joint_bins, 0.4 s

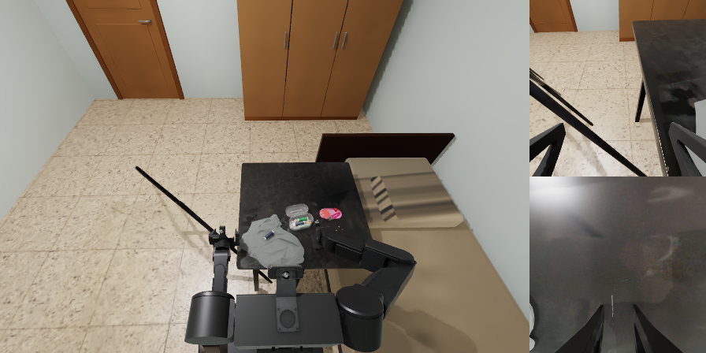R joints -47 46 79 -104 -71 -49 69, 371 -234 12, 2 0 -100, 14 -99 0, 26. L joints -4 -5 2 105 4 0 -33, 441 241 70, 93 2 -38, 2 -100 -2, 99. Camera -98 65 1167, 63 -2 -78, -2 -100 1

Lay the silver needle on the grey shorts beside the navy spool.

127 128 129 128 128 128 129 38 128 128 128 128 128 128 128 255
